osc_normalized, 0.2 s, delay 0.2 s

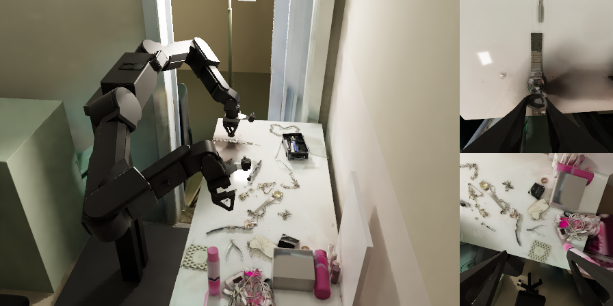R 358 -338 237, 32 9 -94, 25 -97 0, 99. L 313 332 46, 0 0 -100, -11 -99 0, 30. Camera 455 -1309 1062, -8 82 -56, 100 9 0

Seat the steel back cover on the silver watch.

[0.000, 0.000, 0.000, 0.000, 0.000, 0.000, -0.98, 0.006, -0.005, -0.034, 0.001, -0.002, 0.004, 0.46]
